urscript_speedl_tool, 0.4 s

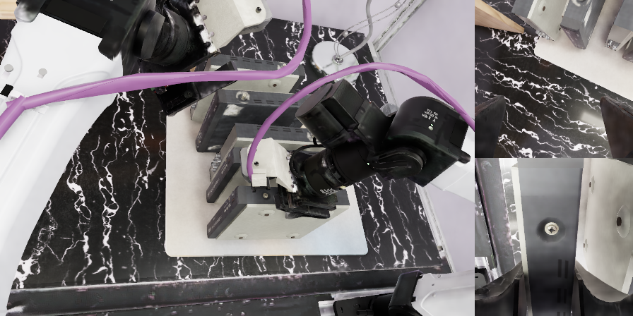R 244 518 216, -34 94 -4, -10 1 100, 33. L 45 400 348, 56 65 51, 49 24 -84, 86. Camera 697, 26 85 46, 96 -29 0

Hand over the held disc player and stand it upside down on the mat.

speedl(in_tool([-0.019, -0.006, 0.016, 0.03, -0.05, 0.01]), a=5) # right
rq_move(255) # right
speedl(in_tool([0.000, 0.000, 0.000, 0.00, 0.00, 0.00]), a=5) # left
rq_move(1) # left
